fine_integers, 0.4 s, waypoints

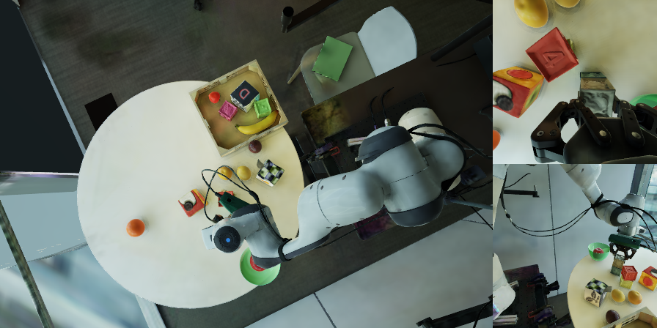R 637 -20 96, 0 0 -100, -60 80 0, 49. Camera 526 -136 1250, -2 -6 -100, -91 42 0
63710,-2008,9560,-9964,29760,25,4938

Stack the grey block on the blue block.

63466,-2028,9746,-9989,29768,51,901
